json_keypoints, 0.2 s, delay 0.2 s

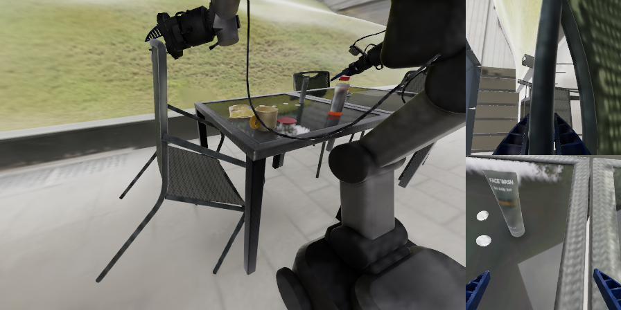R 433 -307 145, 78 23 -58, 26 -96 -3, 102. L 447 637 303, 58 79 -20, 4 -28 -96, 21. Camera -294 635 249, 81 -32 -49, -38 -92 -2
{"right": {"points": [339.0, -334.6, 214.1, 416.9, -247.9, 146.6, 449.0, -365.7, 143.0]}, "left": {"points": [377.4, 542.6, 327.3, 448.2, 631.3, 283.3, 446.6, 642.6, 322.6]}}

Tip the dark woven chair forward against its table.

{"left": {"points": [375.0, 510.9, 316.6, 445.2, 601.8, 280.4, 445.0, 607.4, 299.6]}}
